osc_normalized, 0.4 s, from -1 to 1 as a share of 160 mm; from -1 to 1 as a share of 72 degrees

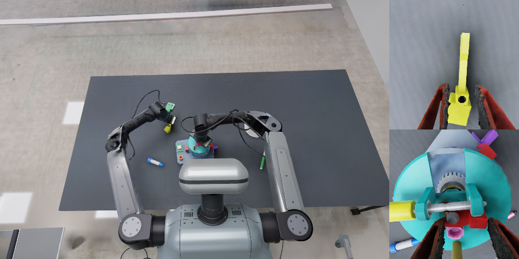R 392 22 174, 0 1 -100, -68 -73 0, 35. L 580 201 61, 22 -11 -97, -40 -92 1, 24. Camera 23 44 1189, 40 1 -92, -3 -100 -2

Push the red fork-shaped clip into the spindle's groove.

[0.003, -0.011, 0.000, 0.000, 0.000, 0.002, 0.01, 0.000, 0.000, 0.000, 0.000, 0.000, 0.000, 0.49]
